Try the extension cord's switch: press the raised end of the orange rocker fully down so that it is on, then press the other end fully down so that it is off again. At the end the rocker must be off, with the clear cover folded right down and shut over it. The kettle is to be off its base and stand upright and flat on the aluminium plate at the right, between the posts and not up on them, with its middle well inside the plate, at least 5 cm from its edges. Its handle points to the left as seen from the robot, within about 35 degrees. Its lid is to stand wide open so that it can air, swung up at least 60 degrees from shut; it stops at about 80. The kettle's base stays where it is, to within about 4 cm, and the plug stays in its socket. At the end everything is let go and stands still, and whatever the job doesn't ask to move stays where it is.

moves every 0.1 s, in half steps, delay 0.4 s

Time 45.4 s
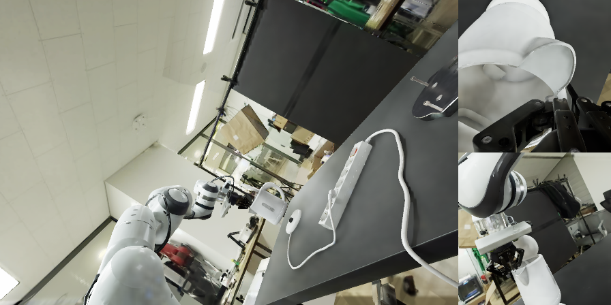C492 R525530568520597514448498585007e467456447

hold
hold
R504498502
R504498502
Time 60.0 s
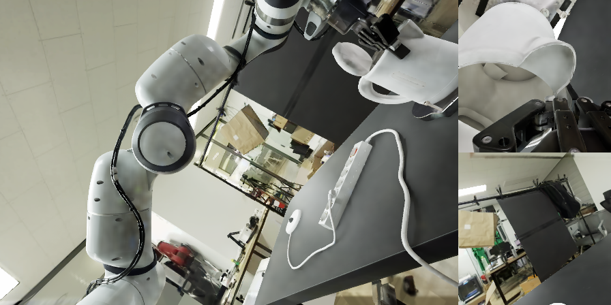C492 R616542353480598509447497415007e512459358

R508512505e506526503
R508510503e506524503
R506508501
R506504501
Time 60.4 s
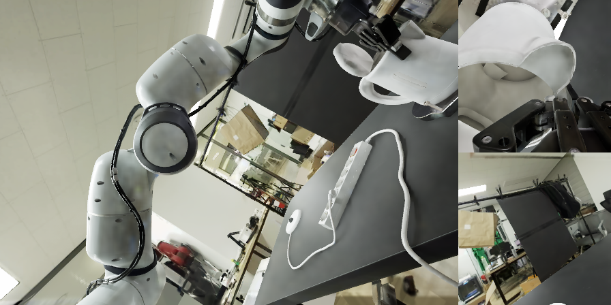C492 R616543353480598510447498415007e512460357

R506500501e506518505
R506496501e505516507
R504496500e503514506
hold
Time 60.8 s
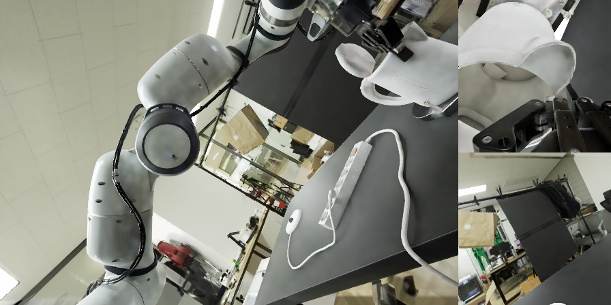C492 R616544354481597511446499416007e512460357

hold
R496500502
R496500502
R496500502
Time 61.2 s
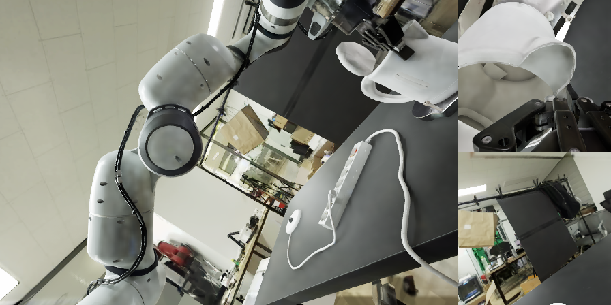C492 R617544354482598512445500416007e512461357

R496498500
R494498499
R496498498
R496498498e502506502
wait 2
